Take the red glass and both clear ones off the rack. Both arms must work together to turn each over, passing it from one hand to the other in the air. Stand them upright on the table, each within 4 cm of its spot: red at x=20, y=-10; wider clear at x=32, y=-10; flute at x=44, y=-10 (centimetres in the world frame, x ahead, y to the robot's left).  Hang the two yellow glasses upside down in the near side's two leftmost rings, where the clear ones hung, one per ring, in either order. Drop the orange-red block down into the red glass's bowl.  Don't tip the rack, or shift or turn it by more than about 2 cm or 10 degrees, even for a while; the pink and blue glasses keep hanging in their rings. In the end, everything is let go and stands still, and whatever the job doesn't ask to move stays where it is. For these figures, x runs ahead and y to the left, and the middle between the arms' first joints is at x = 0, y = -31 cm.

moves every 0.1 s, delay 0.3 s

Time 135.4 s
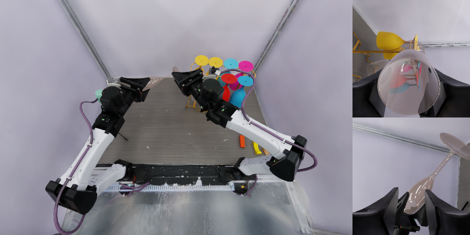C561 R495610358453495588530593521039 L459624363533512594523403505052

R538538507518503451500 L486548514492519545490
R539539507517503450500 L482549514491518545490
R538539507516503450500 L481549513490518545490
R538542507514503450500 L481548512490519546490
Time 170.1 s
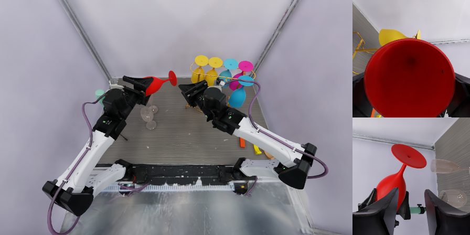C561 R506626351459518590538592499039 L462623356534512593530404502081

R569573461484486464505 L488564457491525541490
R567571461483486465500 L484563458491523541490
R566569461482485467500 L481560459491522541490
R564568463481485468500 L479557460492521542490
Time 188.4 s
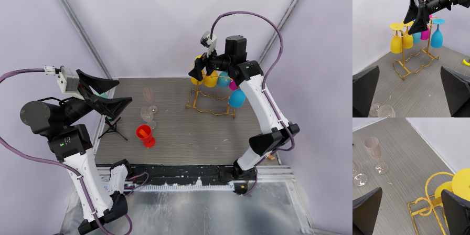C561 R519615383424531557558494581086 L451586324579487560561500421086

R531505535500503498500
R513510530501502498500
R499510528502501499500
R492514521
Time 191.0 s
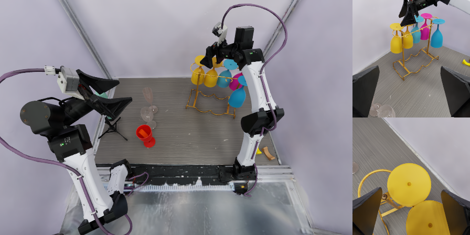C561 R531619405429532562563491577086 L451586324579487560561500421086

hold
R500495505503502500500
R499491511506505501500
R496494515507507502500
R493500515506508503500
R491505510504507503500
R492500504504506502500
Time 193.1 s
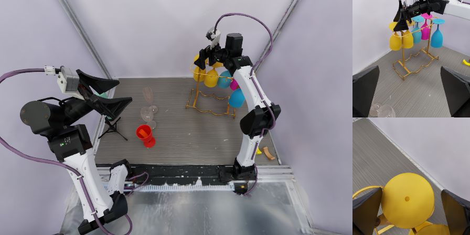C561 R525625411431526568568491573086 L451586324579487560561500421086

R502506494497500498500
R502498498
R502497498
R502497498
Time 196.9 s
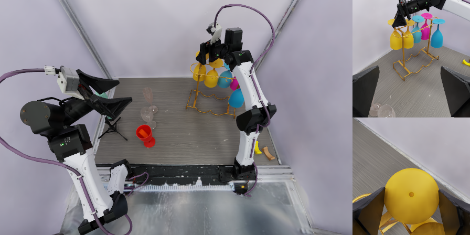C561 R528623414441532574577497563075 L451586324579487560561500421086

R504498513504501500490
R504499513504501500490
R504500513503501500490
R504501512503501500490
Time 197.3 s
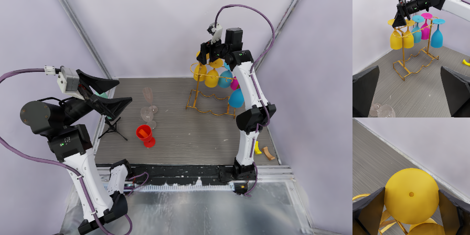C561 R528623415441531574577497563075 L451586324579487560561500421086

R502499509503500500490
R501497504
R499495501
R499496500
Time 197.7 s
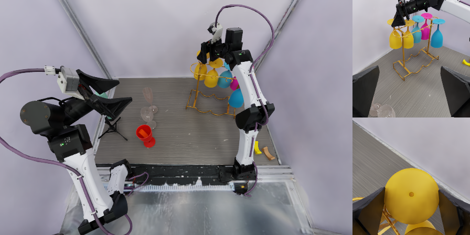C561 R529624417442531575578496562075 L451586324579487560561500421086

R499497499
R499498498
R499499498
R499499498
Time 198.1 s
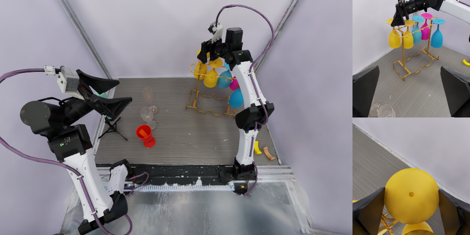C561 R529623418442529576578495562075 L451586324579487560561500421086

R499499498
hold
hold
hold
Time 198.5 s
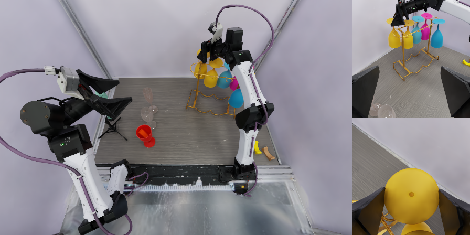C561 R529623418441529576578495563075 L451586324579487560561500421086

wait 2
R500497502501504501490
R500494506502507501490
R495492509503511502490
R491490511503514503490
R479492506502514503490
R470496501500513503490
R464506493496511501490
R462514486493509500490
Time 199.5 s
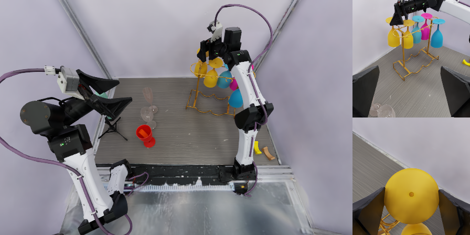C561 R527621419447527581582493556075 L451586324579487560561500421086

R466518478490508498490
R470521471487507497490
R479518464486509497490
R485511459487510498490
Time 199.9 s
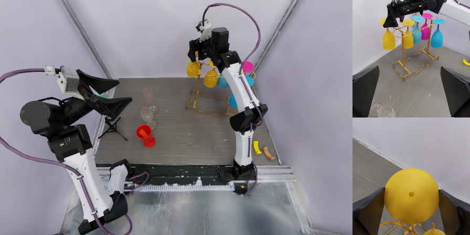C561 R515619415450527582584493553075 L451586324579487560561500421086

R494504454488512500490
R501496448489514501490
R509488444491515502490
R514484444492516503490
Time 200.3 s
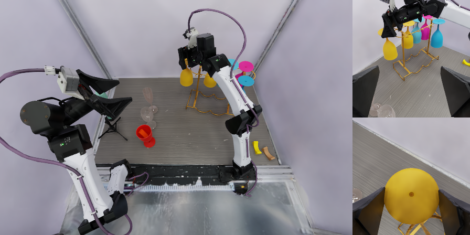C561 R503626404453539579585497552075 L451586324579487560561500421086

R520489446493515503490
R525495449493514503490
R530499454493511502490
R532498459495509503490
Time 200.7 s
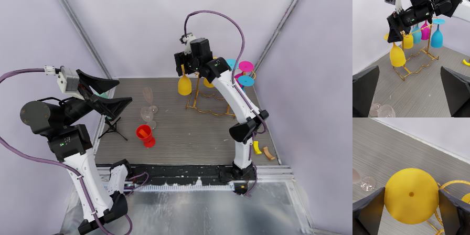C561 R502623390459544580589501546075 L451586324579487560561500421086

R537496465497506503490
R539498469498504503490
R542498474500503502490
R545499479
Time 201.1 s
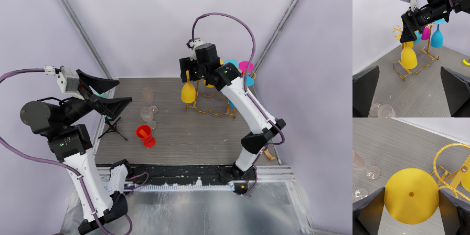C561 R510622375463548579592506540075 L451586324579487560561500421086

R543501485
R540501490
R533502496
R527504500500500500490
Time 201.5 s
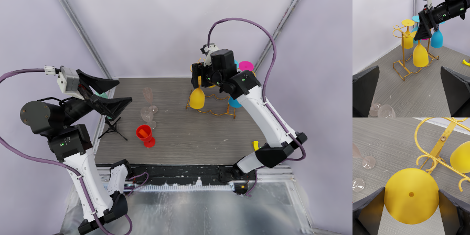C561 R522622368464548580593507537075 L451586324579487560561500421086

R519506502500501499490
R514506502499502498490
R509506500
R506503499
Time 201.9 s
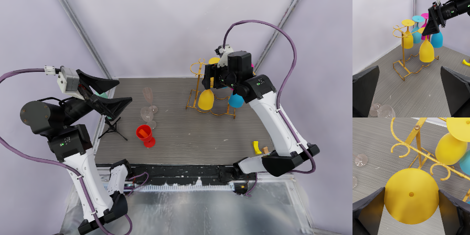C561 R534622367466548581593508535075 L451586324579487560561500421086

R504503499
R504503499
R504503499
R504503499
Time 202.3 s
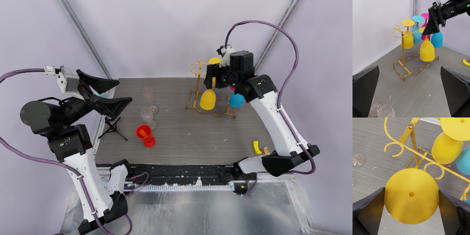C561 R535623367466548581594507534075 L451586324579487560561500421086

R504503499
R504502499
R503500499
R502499499
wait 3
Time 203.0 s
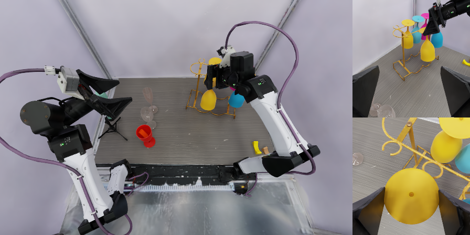C561 R536623367467549581594507534075 L451586324579487560561500421086

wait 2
R499500503500499501490
R498498507501497502490
R502497514501497502490
R504497521502497502490
R503497525501498501490
R500497527
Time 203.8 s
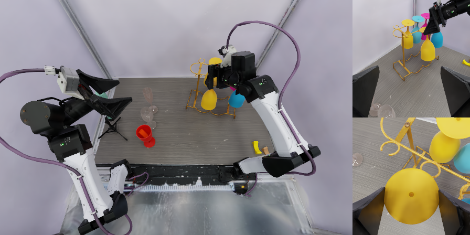C561 R538623368467548581594507534075 L451586324579487560561500421086

R497498526
R497499523
R498498520501499501490
R498496518
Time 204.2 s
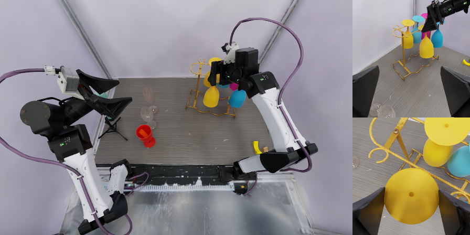C561 R541623373468549581594507533075 L451586324579487560561500421086

R497496514
R497497512
R497497511
R497497511
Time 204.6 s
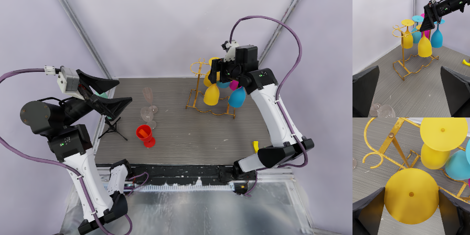C561 R541624376467549581594508533075 L451586324579487560561500421086

R497497511
R497497511
R497498510
R498499507
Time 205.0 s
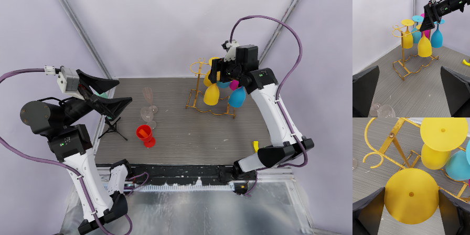C561 R541623376467549581594508533075 L451586324579487560561500421086

R498499504
R499498502
R499498502
R499499501
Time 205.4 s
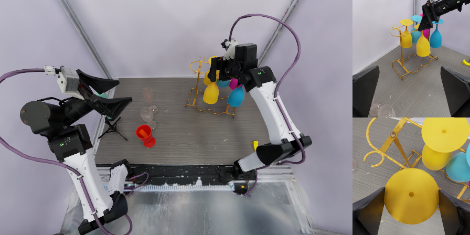C561 R541623378467549581594508534075 L451586324579487560561500421086

R499499501
hold
hold
hold
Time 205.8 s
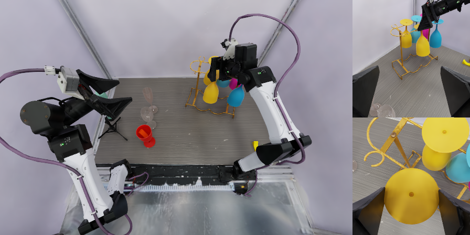C561 R541623379467548581594508534075 L451586324579487560561500421086

hold
hold
R498500497
R497500495
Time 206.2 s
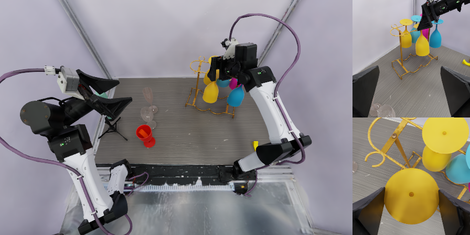C561 R541623379466548581594508534075 L451586324579487560561500421086

R494500492500499500490
R492500489500498500490
R490500488500497500490
R489499487500497500490
R491497489
R494497492
R500498495
R503498498
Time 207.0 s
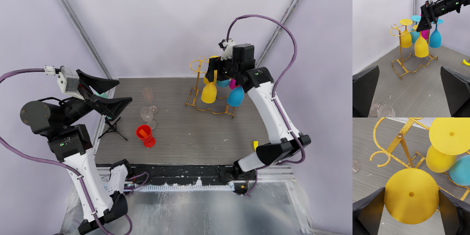C561 R538623379464547581593508536075 L451586324579487560561500421086

R503498499499501500490
R502498498
R502499499
R502500498
R502500498
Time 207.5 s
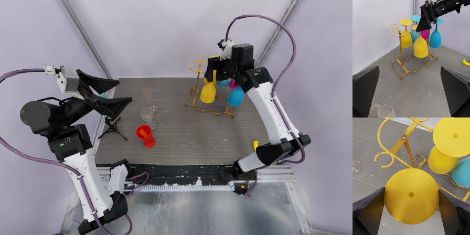C561 R537623379464546581592508537075 L451586324579487560561500421086

R502500498
R502500498
R502501497
R502503497
R502505496497501499490
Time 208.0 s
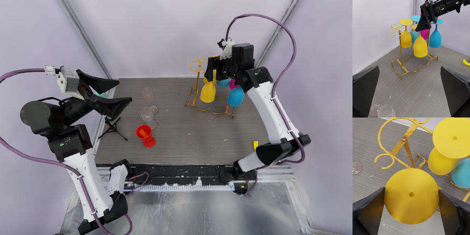C561 R537622379463546581592508537075 L451586324579487560561500421086

R501505497497501499490
R501504497
R500502498
R500502499
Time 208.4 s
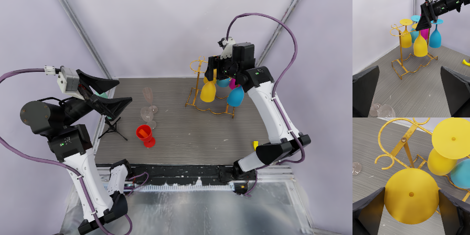C561 R537622379464546581593508537075 L451586324579487560561500421086

hold
hold
hold
hold
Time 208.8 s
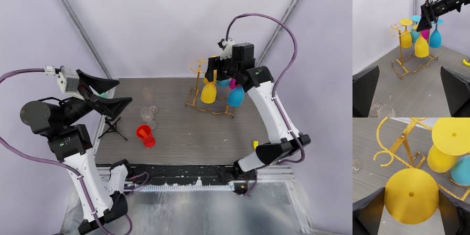C561 R538623378464548580593508536075 L451586324579487560561500421086

hold
hold
R500500501
R500500502
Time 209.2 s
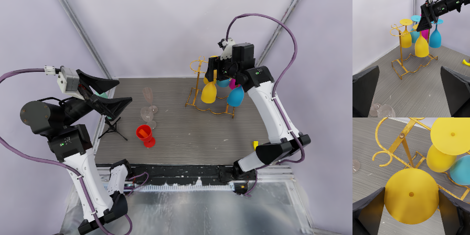C561 R538623379465548580593508536075 L451586324579487560561500421086

R501500504
R500500506
R501499507
R502499508501501500490
R503498507
R503497506
R503496505
R504496504
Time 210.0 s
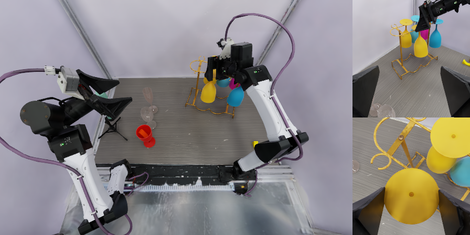C561 R537624380465549580593508536075 L451586324579487560561500421086

R504497503
R504497503
R503497502
R502497502
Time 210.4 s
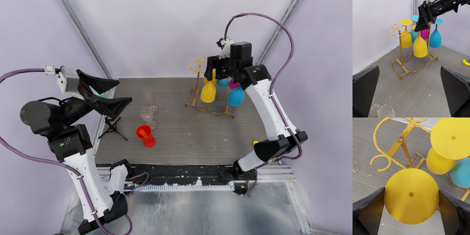C561 R537624381465549580593508536075 L451586324579487560561500421086

R500497501
R500497501
R499498501
hold
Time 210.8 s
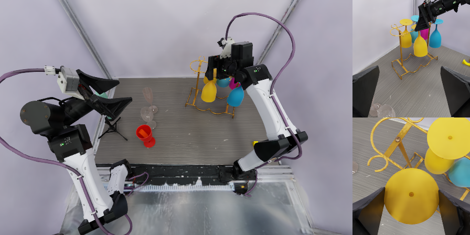C561 R538623381466549581593508535075 L451586324579487560561500421086

hold
hold
hold
hold
hold
